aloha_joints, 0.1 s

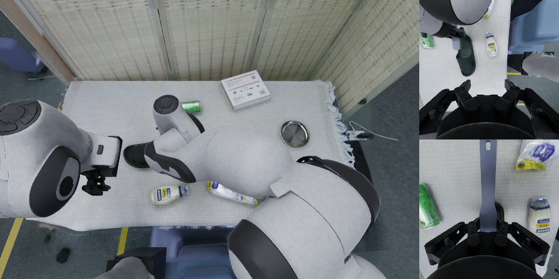R joints 22 25 13 -119 -6 144 86, 485 97 95, 0 4 -100, -100 2 0, 32. L joints 0 -40 0 -155 1 113 45, 326 255 307, -2 1 -100, -100 0 2, 85. Camera 187 -24 903, 38 -2 -93, 0 -100 2
[0.008, -0.704, -0.002, -2.697, 0.009, 1.977, 0.785, 1.00, 0.385, 0.435, 0.230, -2.070, -0.113, 2.519, 1.494, 0.38]

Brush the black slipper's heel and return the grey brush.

[0.008, -0.704, -0.002, -2.697, 0.009, 1.977, 0.785, 1.00, 0.429, 0.465, 0.209, -2.024, -0.153, 2.469, 1.558, 0.00]
